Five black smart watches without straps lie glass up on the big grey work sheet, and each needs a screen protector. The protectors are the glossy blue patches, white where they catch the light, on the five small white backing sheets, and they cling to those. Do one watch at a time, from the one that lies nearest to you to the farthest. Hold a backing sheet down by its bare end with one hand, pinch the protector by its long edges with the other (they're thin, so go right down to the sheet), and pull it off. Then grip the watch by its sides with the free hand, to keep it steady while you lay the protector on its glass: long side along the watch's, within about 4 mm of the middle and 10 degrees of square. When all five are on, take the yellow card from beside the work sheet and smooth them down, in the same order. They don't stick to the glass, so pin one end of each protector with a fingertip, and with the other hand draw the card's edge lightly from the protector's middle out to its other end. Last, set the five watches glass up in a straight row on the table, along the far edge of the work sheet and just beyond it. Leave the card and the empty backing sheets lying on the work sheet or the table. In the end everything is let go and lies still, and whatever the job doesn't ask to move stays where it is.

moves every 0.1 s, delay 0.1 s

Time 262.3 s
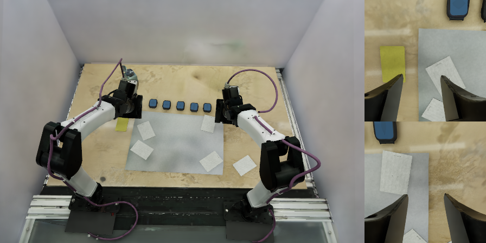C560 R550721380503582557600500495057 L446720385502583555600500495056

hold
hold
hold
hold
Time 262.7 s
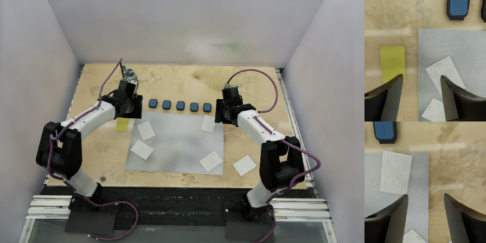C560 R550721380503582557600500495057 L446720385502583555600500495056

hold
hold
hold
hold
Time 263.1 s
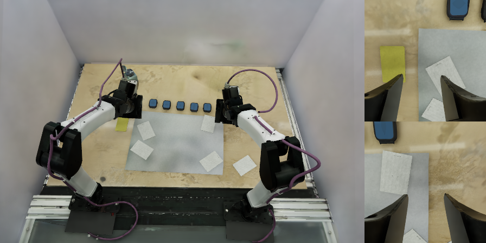C560 R550721380503582557600500495057 L446720385502583555600500495056

done
